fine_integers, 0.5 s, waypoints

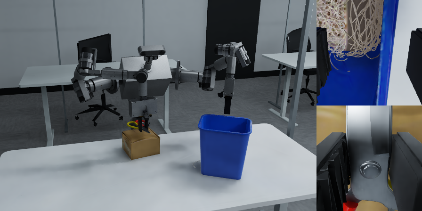R 616 -114 153, 1 0 -100, 16 -99 0, 24. L 807 265 281, 20 -12 -97, -84 49 -23, 48. Base. Camera 2185 -496 870, -90 27 -34, 28 96 0
61593,-11437,15340,31284,2553,79,2437,80660,26505,28120,-15038,26120,-3129,4832,0,0,0

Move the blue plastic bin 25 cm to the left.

61499,-11357,12559,31281,2621,80,4516,80801,26665,22632,-14867,26320,-3080,460,0,0,4
